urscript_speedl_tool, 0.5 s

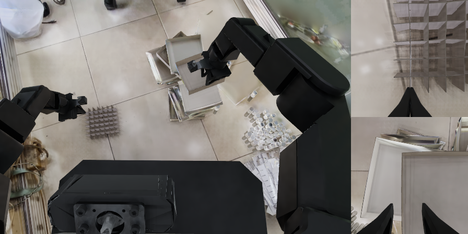R 107 720 368, -27 95 -17, -36 6 93, 34. L -393 891 301, 40 92 6, 15 0 -99, 0. Camera 934, 0 95 30, 100 0 0

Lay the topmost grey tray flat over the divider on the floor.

speedl(in_tool([-0.016, -0.005, 0.035, -0.01, -0.01, 0.00]), a=5) # right
rq_move(199) # right
speedl(in_tool([0.000, 0.000, 0.000, 0.00, 0.00, 0.00]), a=5) # left
rq_move(255) # left
